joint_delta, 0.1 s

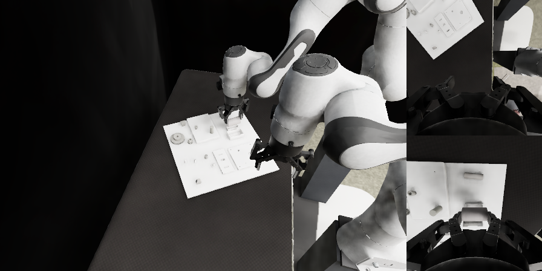R joints 10 16 3 -132 -4 145 26, 501 -135 78, -5 -3 -100, -81 -58 6, 55. L joints 0 -41 1 -154 0 113 45, 329 251 306, 0 -1 -100, -100 -1 0, 85. Camera 407 676 890, 18 -63 -75, -96 -27 0

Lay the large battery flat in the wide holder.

R520496503498496488531460
